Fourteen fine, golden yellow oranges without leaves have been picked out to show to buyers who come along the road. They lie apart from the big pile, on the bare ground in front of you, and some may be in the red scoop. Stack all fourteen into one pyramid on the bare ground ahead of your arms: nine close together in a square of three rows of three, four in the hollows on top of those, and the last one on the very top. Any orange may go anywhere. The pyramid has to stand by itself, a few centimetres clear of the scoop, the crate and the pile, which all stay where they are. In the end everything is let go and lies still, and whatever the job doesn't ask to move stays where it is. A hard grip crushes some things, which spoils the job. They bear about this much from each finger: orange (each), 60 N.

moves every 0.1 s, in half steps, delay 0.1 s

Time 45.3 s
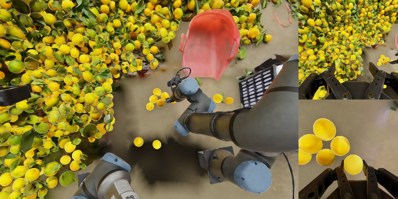C577 R557731299500600500593500536048 L423591275494587548599499513087

hold
hold
R501512503
R500524507
R500528507
R499528504
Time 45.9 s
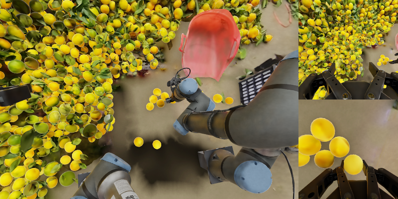C577 R557734300500600500593500536048 L423591275494587548599499513087

R500528500
R500522500
R500510500500500500514
R500500500500498500507
R501500498500498500507
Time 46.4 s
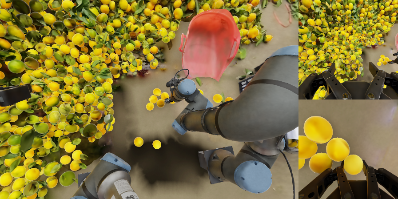C577 R557738300500600500593500536050 L423591275494587548599499513087

hold
hold
hold
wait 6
R499452502
R499404502
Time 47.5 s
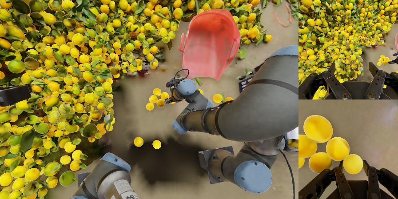C577 R557737300500600500593500536055 L423591275494587548599499513087

R478380472495496497513
R458396444488492492513
R463440452490494493511
R483474483
R502502501
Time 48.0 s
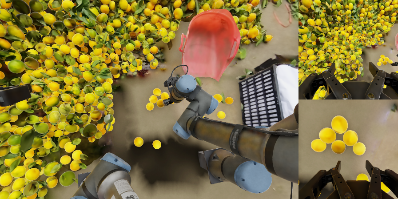C577 R552717293503600495592499540067 L423591275494587548599499513087

hold
hold
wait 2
R487504484497498501500
R455512442488492499500
R417522381480486498500
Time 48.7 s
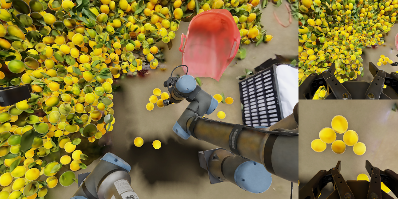C577 R549718290503600493591500541067 L423591275494587548599499513087

R398528327473480493500
R400530290469478488500
R422526276471478482500
R447522288475480480500
R473514325481484482500
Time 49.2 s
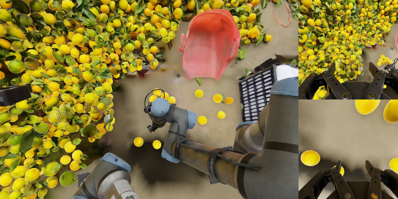C577 R531723250514596474585502553067 L423591275494587548599499513087

R490510388486488488500
R497502449493496495500
R498500489
hold
hold
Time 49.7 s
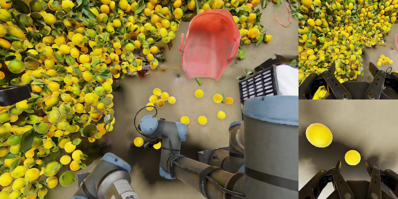C577 R528725231522592468581501558067 L423591275494587548599499513087

hold
R501510496
R505522493
R508532488
R510532490
R508530488
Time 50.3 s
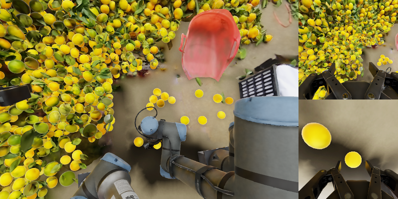C577 R529729230522592468581501558067 L423591275494587548599499513087

R510530490
R510530490
R508528491
R505516493501500498460
R502506497501500498460
